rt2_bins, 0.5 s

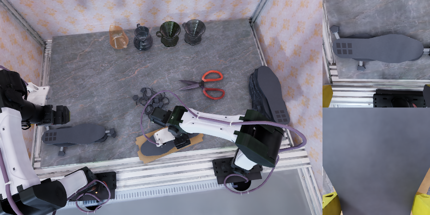R 151 -76 39, -3 -6 -100, 96 27 -4, 65. L 224 375 233, 12 3 -99, -2 -100 -4, 92. Camera -4 3 878, 33 -2 -94, -11 -99 -2

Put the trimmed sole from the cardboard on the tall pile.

0 131 133 136 133 124 127 188 128 128 128 128 128 128 0
